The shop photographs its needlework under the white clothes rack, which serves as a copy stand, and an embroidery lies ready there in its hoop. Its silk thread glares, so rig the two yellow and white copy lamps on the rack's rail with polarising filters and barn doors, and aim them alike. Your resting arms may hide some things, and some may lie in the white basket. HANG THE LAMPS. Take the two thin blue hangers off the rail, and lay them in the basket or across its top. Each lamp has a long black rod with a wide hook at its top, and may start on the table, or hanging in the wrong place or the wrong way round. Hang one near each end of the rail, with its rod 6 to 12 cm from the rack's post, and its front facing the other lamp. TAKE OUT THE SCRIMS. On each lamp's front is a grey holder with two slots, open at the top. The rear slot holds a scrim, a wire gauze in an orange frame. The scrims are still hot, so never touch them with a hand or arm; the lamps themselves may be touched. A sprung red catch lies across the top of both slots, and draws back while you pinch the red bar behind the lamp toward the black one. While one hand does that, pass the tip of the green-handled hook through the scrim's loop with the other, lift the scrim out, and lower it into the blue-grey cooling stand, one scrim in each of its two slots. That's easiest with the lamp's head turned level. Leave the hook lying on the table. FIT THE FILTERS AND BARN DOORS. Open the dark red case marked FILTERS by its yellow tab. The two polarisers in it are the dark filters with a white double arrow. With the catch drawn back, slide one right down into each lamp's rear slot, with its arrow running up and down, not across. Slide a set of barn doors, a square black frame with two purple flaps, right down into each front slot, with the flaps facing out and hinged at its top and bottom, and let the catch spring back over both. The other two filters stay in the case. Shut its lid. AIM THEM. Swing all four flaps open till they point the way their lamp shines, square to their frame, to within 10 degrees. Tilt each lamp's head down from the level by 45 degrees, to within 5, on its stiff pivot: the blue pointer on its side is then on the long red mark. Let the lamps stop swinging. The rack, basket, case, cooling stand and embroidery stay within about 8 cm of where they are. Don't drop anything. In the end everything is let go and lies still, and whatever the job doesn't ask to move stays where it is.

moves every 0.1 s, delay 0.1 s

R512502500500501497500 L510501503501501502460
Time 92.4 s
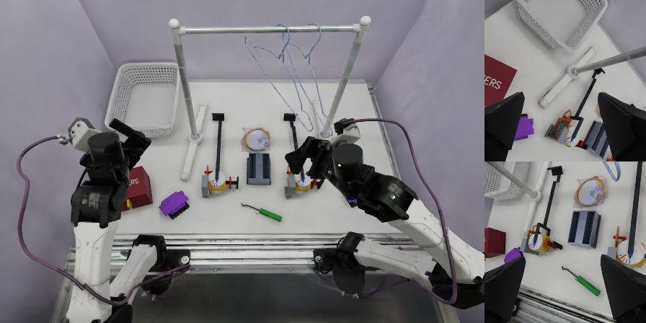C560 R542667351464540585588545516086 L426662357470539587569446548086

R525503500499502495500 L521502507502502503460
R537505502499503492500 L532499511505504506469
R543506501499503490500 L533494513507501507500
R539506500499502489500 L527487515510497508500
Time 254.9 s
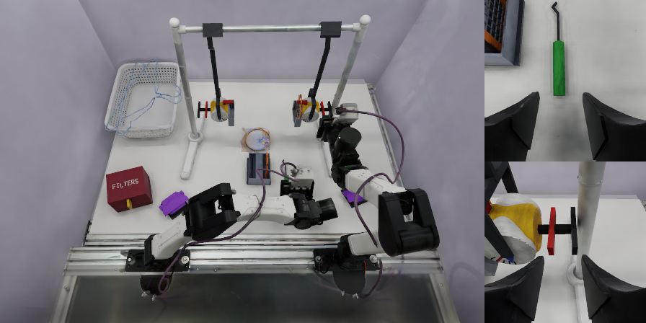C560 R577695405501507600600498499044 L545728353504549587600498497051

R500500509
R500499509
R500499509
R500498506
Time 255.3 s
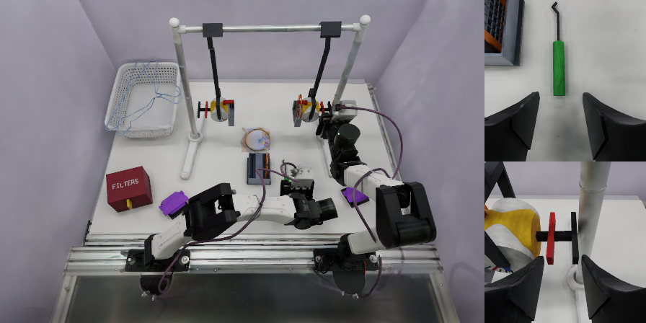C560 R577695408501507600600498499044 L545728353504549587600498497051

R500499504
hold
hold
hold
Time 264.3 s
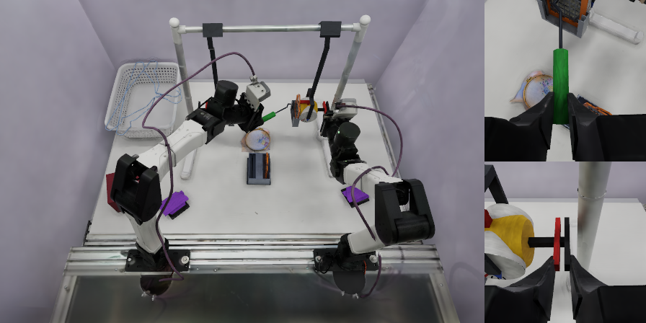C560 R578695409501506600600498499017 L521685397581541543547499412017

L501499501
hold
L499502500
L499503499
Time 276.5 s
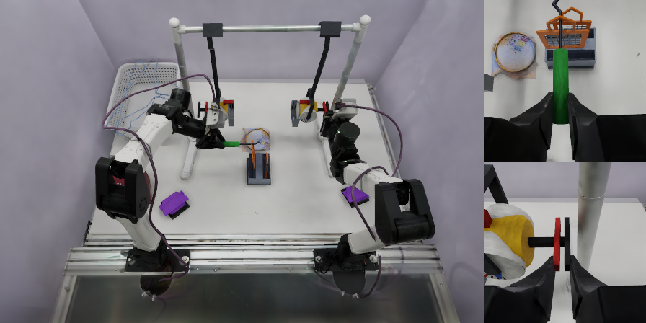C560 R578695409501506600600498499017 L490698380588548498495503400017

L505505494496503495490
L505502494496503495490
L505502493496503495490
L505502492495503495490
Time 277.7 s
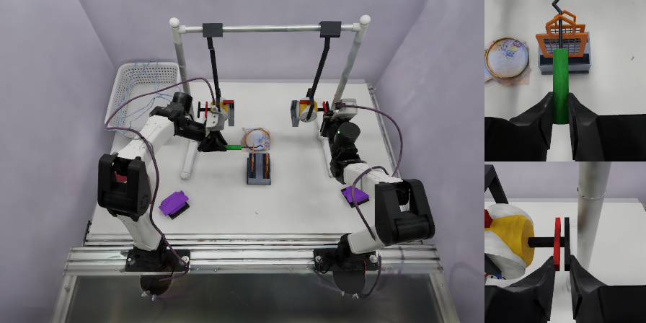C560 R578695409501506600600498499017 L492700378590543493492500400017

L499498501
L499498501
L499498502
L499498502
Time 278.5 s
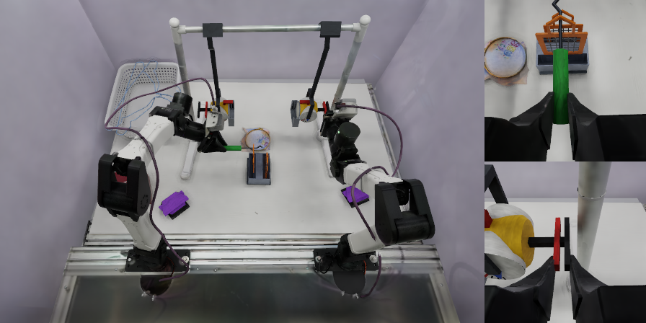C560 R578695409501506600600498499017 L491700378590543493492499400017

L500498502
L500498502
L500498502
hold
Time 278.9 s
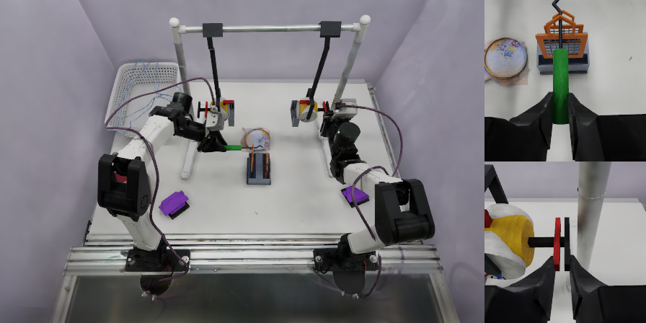C560 R578695409501506600600498499017 L491700378590543493492500400017

hold
hold
hold
hold
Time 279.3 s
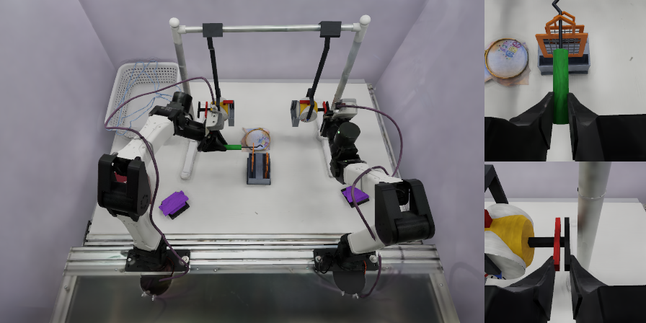C560 R578695409501506600600498499017 L492699378590543493492500400017

hold
hold
hold
hold
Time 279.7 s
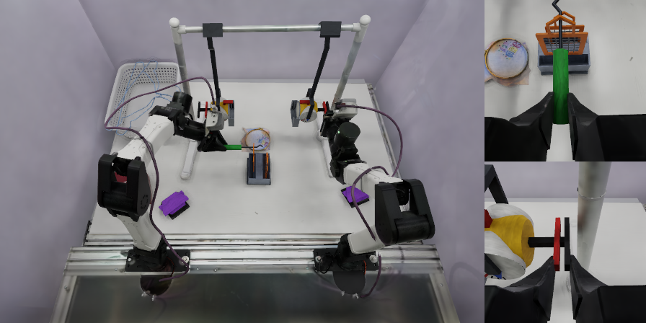C560 R578695409501506600600498499017 L492699378590543493492500400017

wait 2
L500502500
L500503500
L500504500
L500506500
L500507500
L500508500
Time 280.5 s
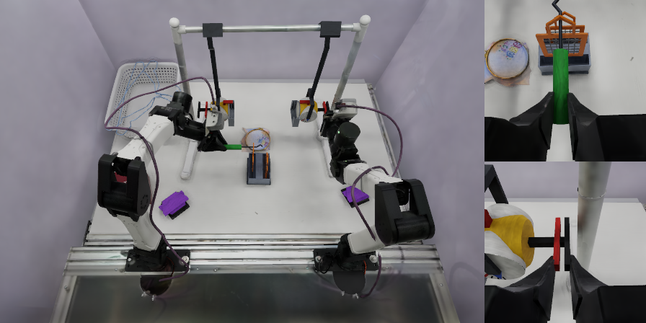C560 R578695409501506600600498499017 L492699379590543493492501400017

L499513499
L499518498
L499528498
L499534498
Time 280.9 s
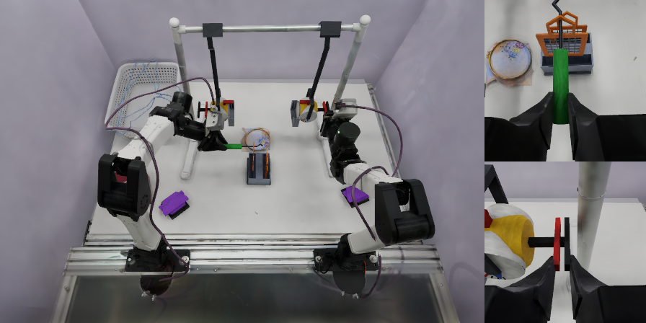C560 R578695409501506600600498499017 L492701379590543494492502400017

L499531498
L500530499
L500527500
L500526500
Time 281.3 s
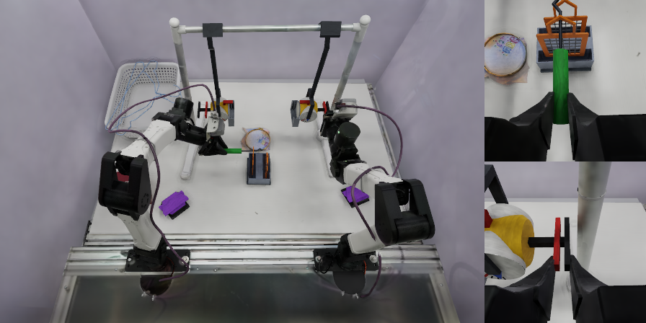C560 R578695409501506600600498499017 L492707379590543494492502400017

L499523499
L499522498
L499521497
L499522497
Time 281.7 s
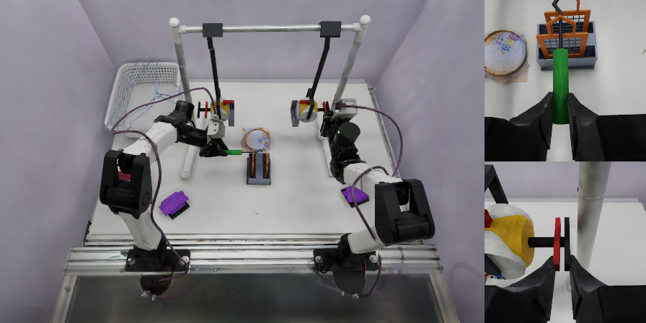C560 R578695409501506600600498499017 L492710380590542494492503400017

L499524496497500501490
L499524496497500501490
L499521496497500501490
L499517496
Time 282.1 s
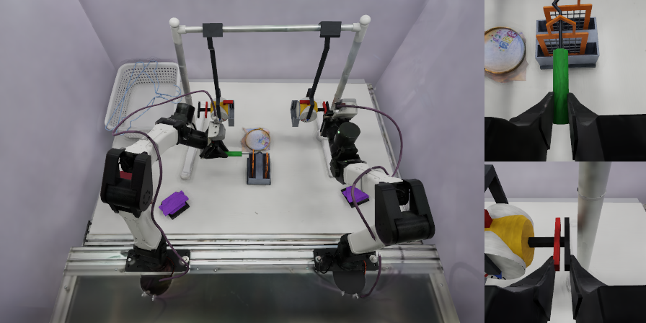C560 R578695409501506600600498499017 L492713380590543494492502400017

L499514496
L498513495
L498514495497500501490
L498512495497500501490
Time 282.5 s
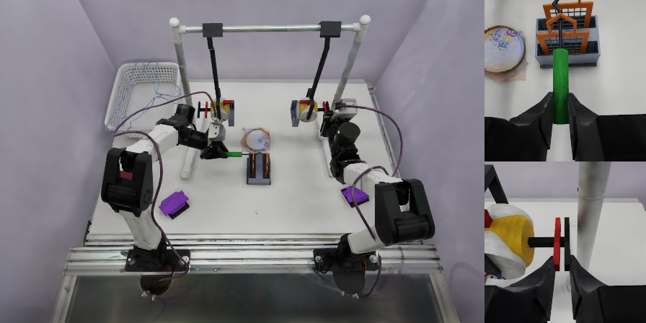C560 R578695409501506600600498499017 L492714379590543494492502400017

L499508497
L499503499
hold
hold
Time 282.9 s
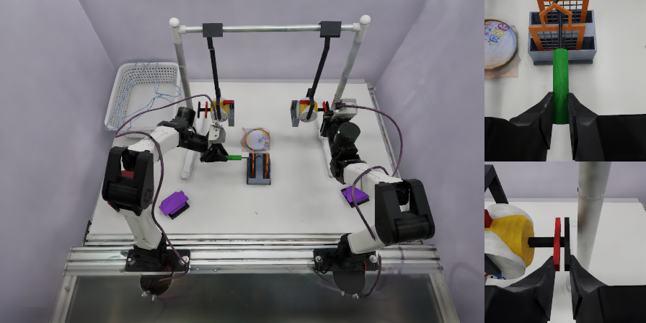C560 R578695409501506600600498499017 L492716378590543493492500400017

hold
hold
L494500501
L487500502
L477501502
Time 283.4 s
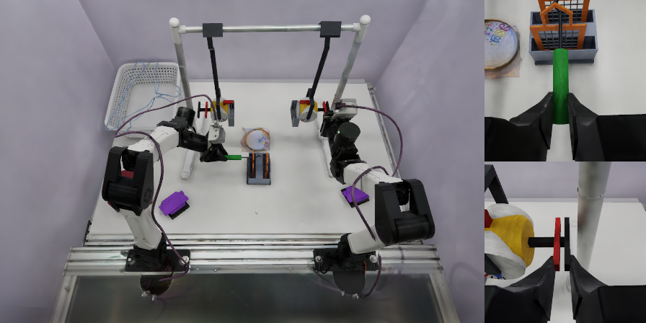C560 R578695409501506600600498499017 L490716379590543494492502400017

L472501500
L480498499
L483494498
L487491497
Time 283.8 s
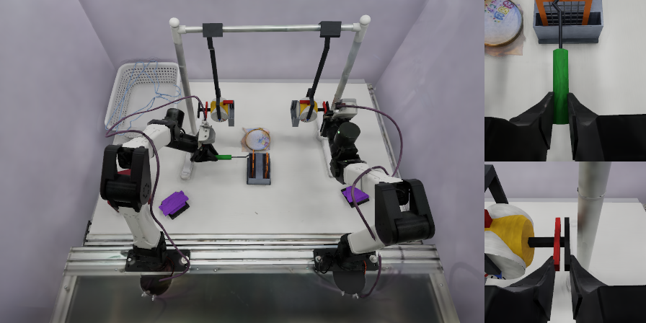C560 R578695409501506600600498499017 L482719380589545495494501400017

L486491497499502498490
L490491497499501498490
L493492495498502497490
L495493496498502497490
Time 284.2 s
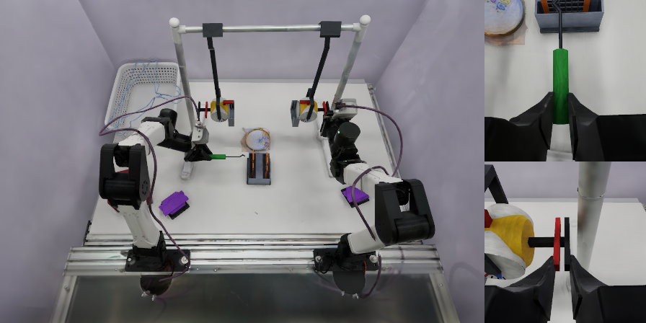C560 R578695409501506600600498499017 L477719381589546496494502400017

L494493497498502497490
L494493498498501497490
L494493497498501497490
L495492497498501497490
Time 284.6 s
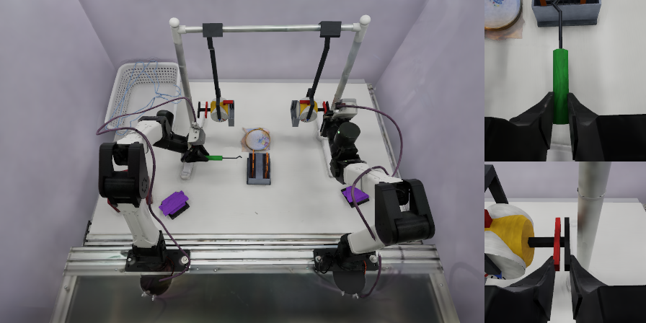C560 R578695409501506600600498499017 L474720380589546495493502400017

L497492498498501497490
L500492499498501497490
L503491499498501497490
L504491498498500497490
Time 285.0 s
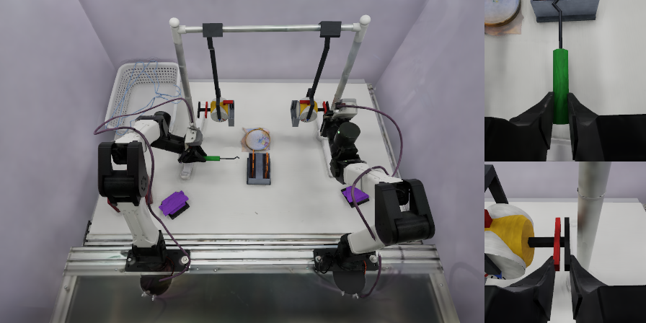C560 R578695409501506600600498499017 L472720380589546494492502400017

L504491499498500497490
L504491499498500497490
L504491499498500497490
L504492499498500497490
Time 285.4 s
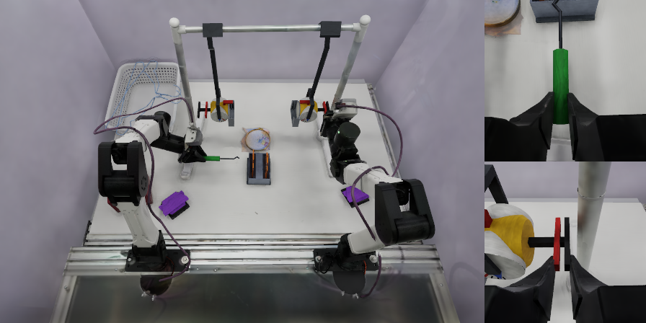C560 R578695409501506600600498499017 L472719380589546494492502400017

L503495498498500497490
L502498498
hold
hold
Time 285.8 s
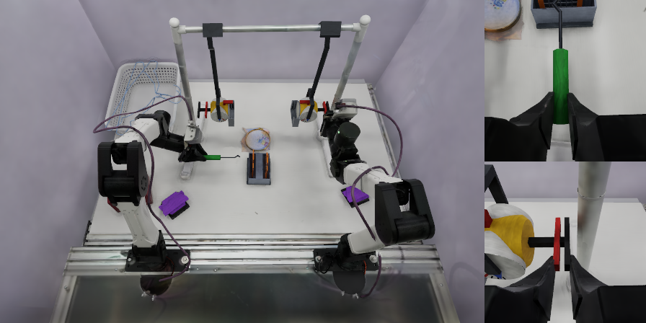C560 R578695409501506600600498499017 L473718380590543493493500400017

hold
hold
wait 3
L496489501502500502490
L492478500503500503490
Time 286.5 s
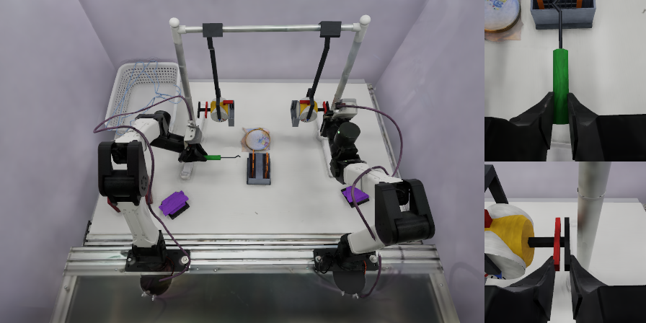C560 R578695409501506600600498499017 L473718379590543493493500400017

L489476485500504503490
L487479469497507504490
L489486466496507504490
L499499462497510504490
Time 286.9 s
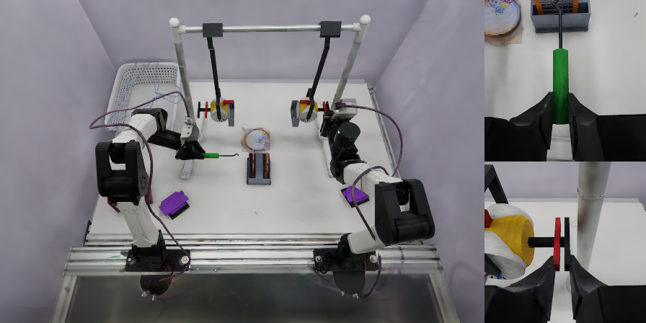C560 R578695409501506600600498499017 L471713376590542489489497401017

L508509462501513505490
L515518458502515505490
L514519460502514505490
L519519468505512506490
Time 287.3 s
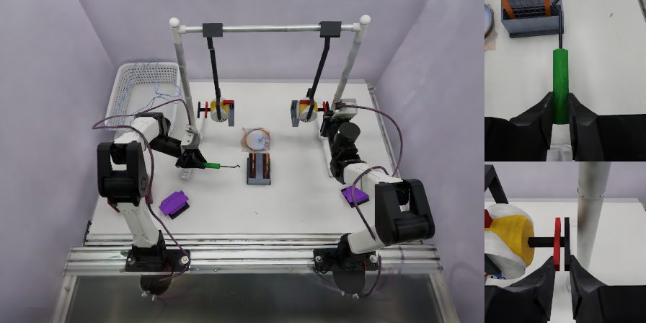C560 R578695409501506600600498499017 L475716366588541478479494403017

L522520477509509506490
L528523480511508506490
L522518487509505506490
L515524496506501507490
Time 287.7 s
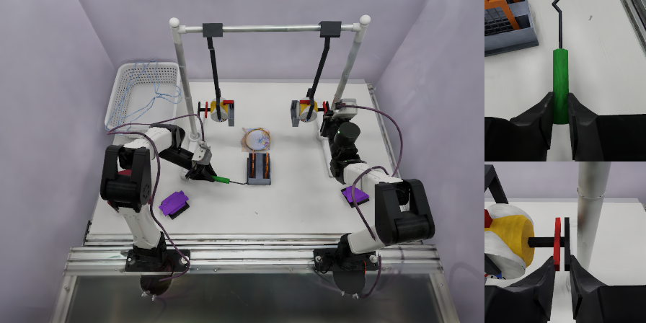C560 R578695409501506600600498499017 L484722358585543470468498405016

L507528504504498508490
L503530505502496509490
L501530503502497508490
L499529502501498507490
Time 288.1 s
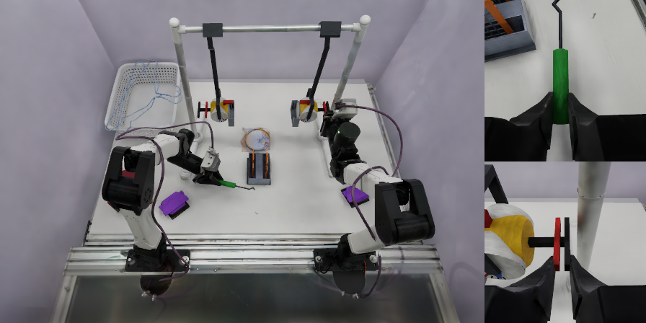C560 R578695409501506600600498499017 L487727359584546473470500405017

L496529500500498506490
L496528499500499506490
L496522498500499506490
L495518499501499505490
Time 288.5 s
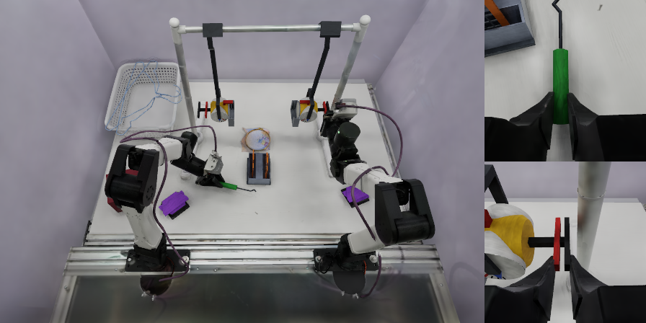C560 R578695409501506600600498499017 L488733359584547473470499405017

L494517501501499504490
L494519501500499504490
L494520500500499504490
L494519501501499503490
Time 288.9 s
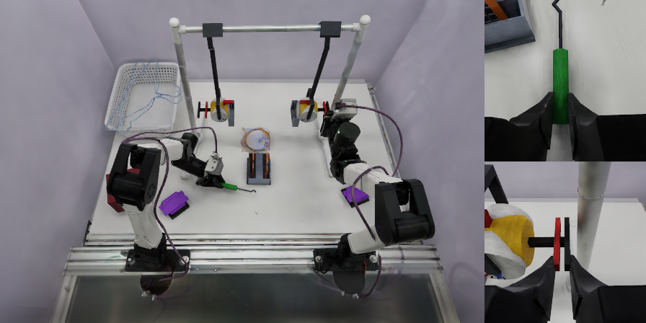C560 R578695409501506600600498499017 L488735360584547473470499405017

L494514501501499503490
L494512500501499503490
L494510499501499503490
L494508498501499503490
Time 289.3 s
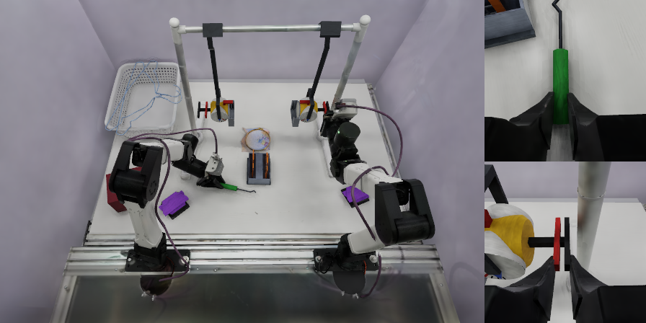C560 R578695409501506600600498499017 L488737360584547474471499404017

L494508498501499503490
L494508497500499503490
L495507498500499503490
L496505499
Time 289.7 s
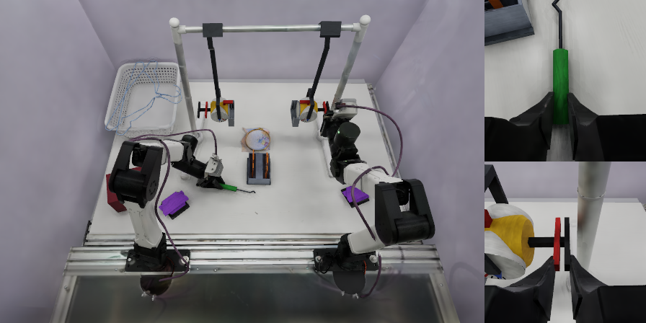C560 R578695409501506600600498499017 L487738360584548474471499404017

L497503500
L498502500
hold
hold
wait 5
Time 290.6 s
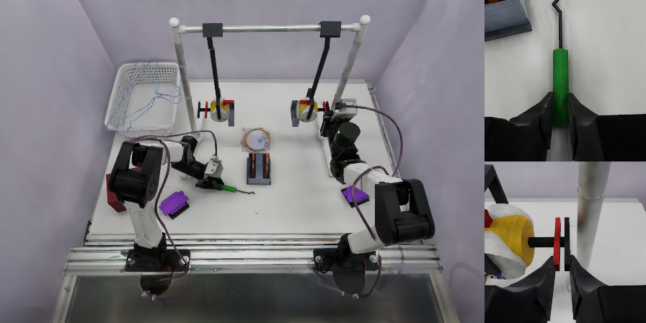C560 R578695409501506600600498499017 L487739360584548475471499404017

hold
hold
L499501500500500501528
L499501500500500501528
L499501500500500501526
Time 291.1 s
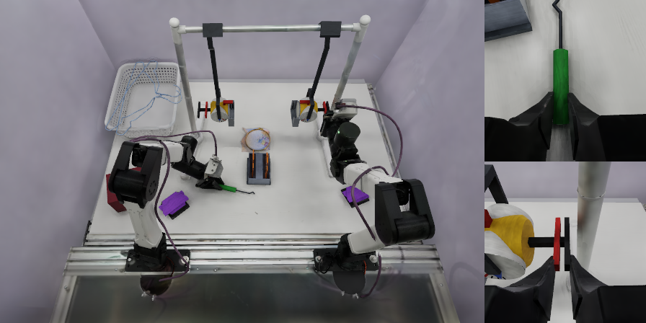C560 R578695409501506600600498499017 L487738361584549476472502404041

L499501497
L500501496
L499501496
L499501496
L491489502500500501500
L483476507502500500500
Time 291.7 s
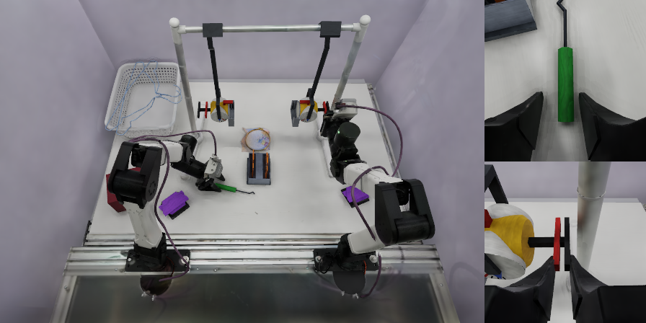C560 R578695409501506600600498499017 L486738361584549476472501404043

L473463509502499500500
L470450512504499498500
L473452504504493497484
L475459494502486497484
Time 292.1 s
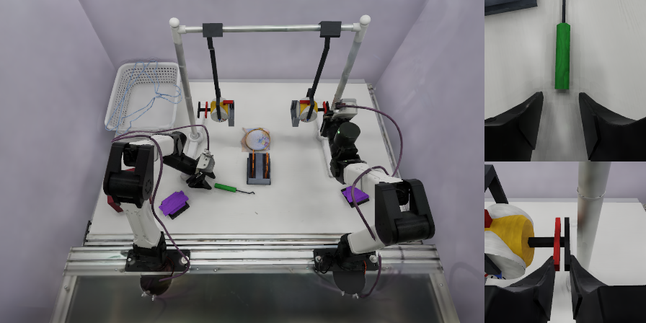C560 R578695409501506600600498499017 L475732363582554479477497403040

L478469487500480497488
L480476486498476497500
L481480492498474497500
L481481497500473498500
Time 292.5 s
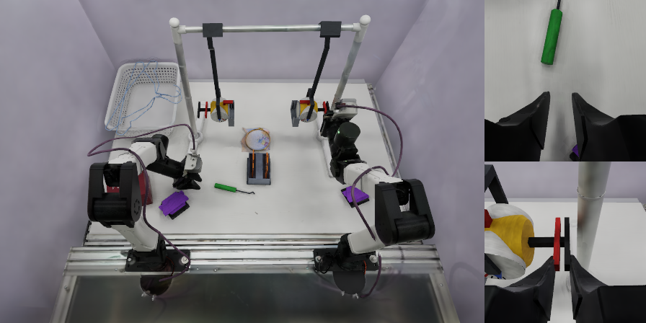C560 R578695409501506600600498499017 L466727356582557494497494400028

L481481499500473498500
L480481499500472498500
L480482497499472498500
L480483494498473498500
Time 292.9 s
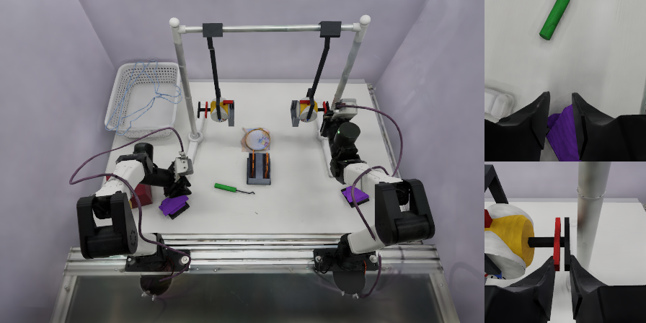C560 R578695409501506600600498499017 L458724352578560515526491404028

L480484493498473498500
L480484494499474498500
L480485492498474498500
L480485491498474498500
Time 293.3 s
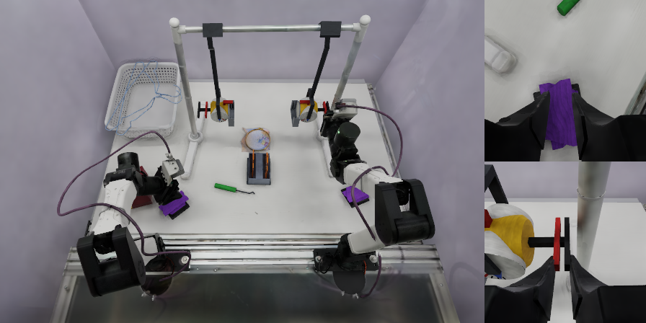C560 R578695409501506600600498499017 L450722348568564535552490415028

L480485490497474498500
L480486488497474499500
L479483490498475499500
L477482491499475499500
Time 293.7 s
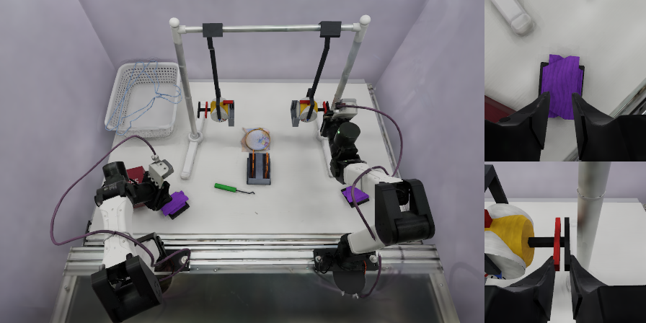C560 R578695409501506600600498499017 L441719344553568550574491434028

L477483490498475499500
L477482491499475500500
L477480491500476501500
L476477493501476502500
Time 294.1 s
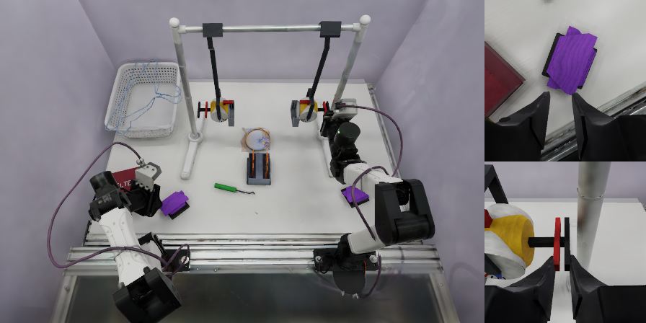C560 R578695409501506600600498499017 L433718338536573558590489458028

L474476494502476503500
L474477494502476503500
L473477493502476503500
L473477493502476504500
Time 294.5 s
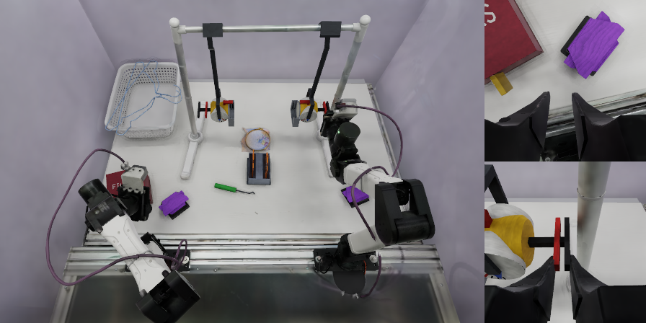C560 R578695409501506600600498499017 L425716333517577562598491484028

L472476494502476505500
L472476494503476506500
L470481498503477506500
L470485501504479506500
